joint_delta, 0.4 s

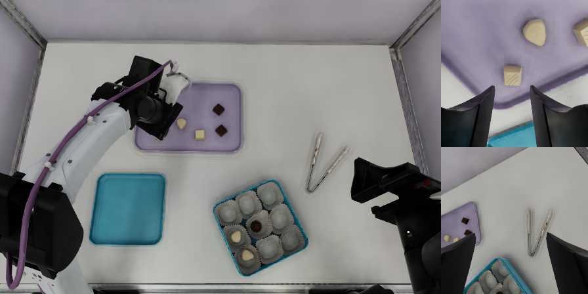R joints 24 42 55 -36 31 34, 254 -266 294, 93 -14 -33, -26 -90 -35, 86. L joints -17 121 95 -45 3 18, 434 173 58, 30 -15 -94, -57 -82 -5, 41. Camera 145 11 760, 32 0 -95, 0 -100 0

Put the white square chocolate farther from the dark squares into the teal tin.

L509516505490518514501
